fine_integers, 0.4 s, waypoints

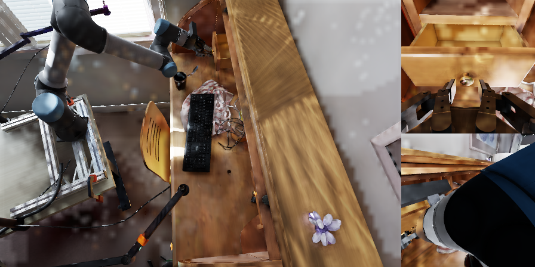R 742 329 193, 82 0 -57, 0 -100 0, 35. Camera 624 -592 1030, 4 46 -89, 100 -8 0
74166,32853,19280,27846,27,14540,3548

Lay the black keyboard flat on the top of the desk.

72431,32524,20728,27857,-179,14533,3534
